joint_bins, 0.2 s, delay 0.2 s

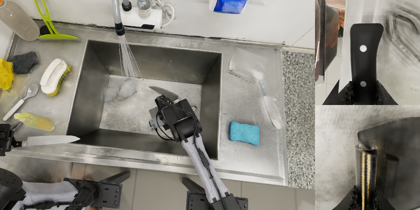R joints 30 185 108 -15 0 -89, 344 -30 16, -1 -2 -100, 88 47 -2, 17. L joints 61 104 68 -51 -9 -37, 135 522 427, -11 12 -99, 98 15 -9, 23. Camera 142 0 1153, 25 3 -97, 11 -99 0

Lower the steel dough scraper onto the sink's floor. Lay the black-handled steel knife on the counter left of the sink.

128 128 129 126 127 129 0 128 128 127 129 127 128 0
